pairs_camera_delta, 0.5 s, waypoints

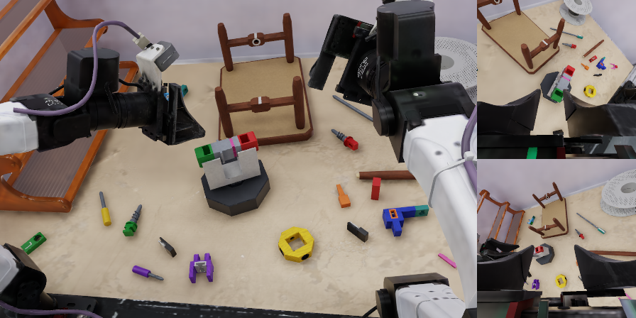R 161 -128 669, -10 -46 88, 95 21 22, 88. L -86 -62 791, 78 -13 61, 61 34 -72, 50. Camera 701, -16 -67 -73

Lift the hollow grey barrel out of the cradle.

L: position x=+16 y=+9 z=-11 rotation rx=+16.7 ry=+18.3 rz=+6.4 grip=-1
